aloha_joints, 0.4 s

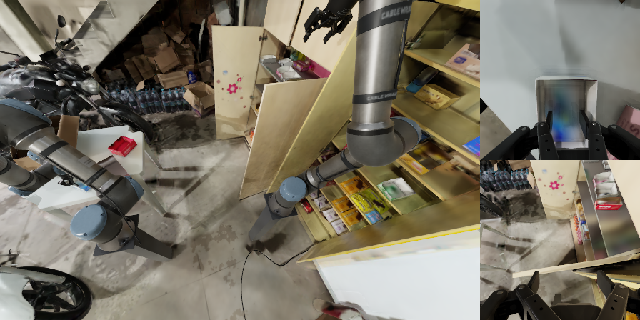R joints -72 -78 -47 -119 82 15, 379 -483 907, 45 0 -89, 1 -100 0, 88. L joints -35 -136 -109 -24 90 -6, 442 823 42, 1 1 -100, 87 -49 0, 45. Camera -274 -24 1078, 57 -21 -79, -21 -97 11
[-0.619, -2.375, -1.901, -0.427, 1.574, -0.106, 0.51, -1.258, -1.363, -0.825, -2.081, 1.437, 0.267, 1.00]

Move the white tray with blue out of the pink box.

[-0.620, -2.385, -1.898, -0.420, 1.574, -0.107, 0.28, -1.258, -1.363, -0.825, -2.081, 1.437, 0.267, 1.00]
